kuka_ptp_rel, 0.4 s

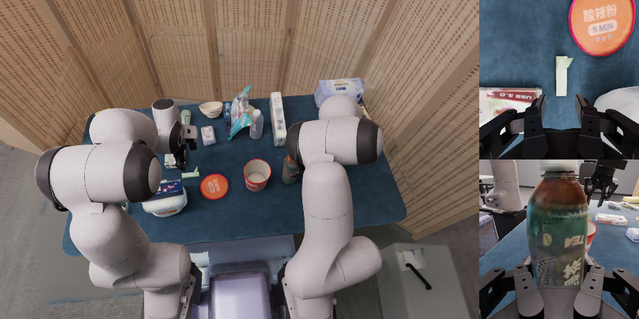R joints 19 38 -43 -123 63 72 144, 407 -208 120, -25 92 -29, 96 28 4, 54. L joints 3 6 -4 -143 -1 142 36, 439 235 96, -12 -2 -99, -98 -14 12, 38. Camera -119 -16 1117, 49 1 -87, 1 -100 -1

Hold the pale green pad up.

R: PTP_REL {A1 0.15, A2 -0.11, A3 -0.10, A4 -0.04, A5 -0.11, A6 0.24, A7 0.21}
R: GRIP(13.9)
L: PTP_REL {A1 -0.08, A2 0.01, A3 0.12, A4 0.01, A5 -0.01, A6 -0.01, A7 0.05}
L: GRIP(38.1)
